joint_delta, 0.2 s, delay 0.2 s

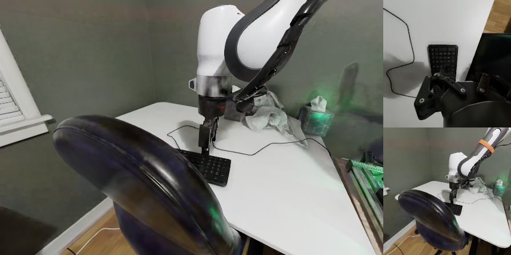R joints 8 12 2 -134 -1 147 -2, 510 101 130, 0 1 -100, -22 98 1, 89. Camera 351 459 389, 48 -76 -44, -85 -53 0

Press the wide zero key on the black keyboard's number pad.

R500506501504500501499500
